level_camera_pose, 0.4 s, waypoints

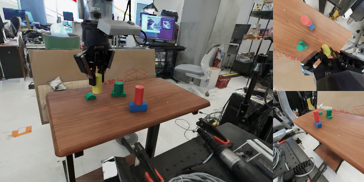R -111 167 442, -1 100 3, -50 2 -87, 30. Camera 274, 3 40 91, 100 -9 0
R472542360499600503450502413030

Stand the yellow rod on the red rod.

R502529363500600500495500400000
